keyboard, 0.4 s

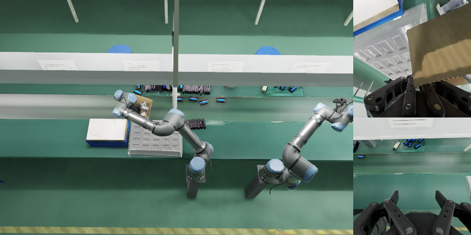R 1139 1776 1053, -1 89 46, 100 1 -1, 87. L -296 2086 1191, 50 84 -21, 34 3 94, 7. Camera 2286, 1 87 50, 100 -1 0

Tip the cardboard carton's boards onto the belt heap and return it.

L> a16 r7 w9 k2 q3 j8 x1
